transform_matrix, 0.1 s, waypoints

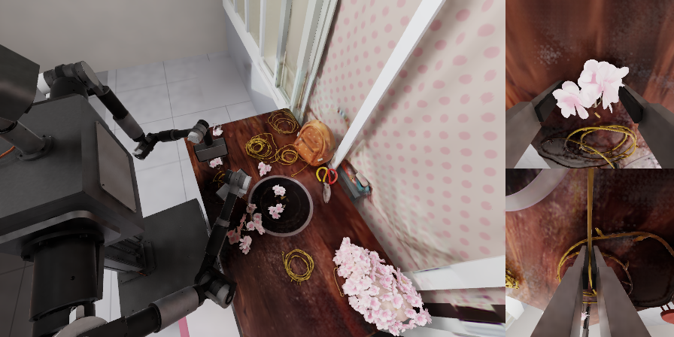R 420 12 26, 12 24 -96, -91 -36 -20, 2. L 384 207 14, 4 -3 -100, 99 -11 4, 59. Camera 315 -433 971, 21 48 -85, 92 -40 0
right matrix: 0.393 -0.912 0.122 0.420 -0.903 -0.357 0.239 0.012 -0.174 -0.204 -0.963 0.026; gripper: 0.002
left matrix: 0.109 0.993 0.040 0.384 0.994 -0.108 -0.029 0.207 -0.025 0.043 -0.999 0.014; gripper: 0.059

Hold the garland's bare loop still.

right matrix: 0.389 -0.913 0.124 0.422 -0.905 -0.354 0.237 0.011 -0.173 -0.204 -0.964 0.026; gripper: 0.000
left matrix: 0.100 0.994 0.052 0.386 0.994 -0.098 -0.041 0.204 -0.036 0.056 -0.998 0.014; gripper: 0.054
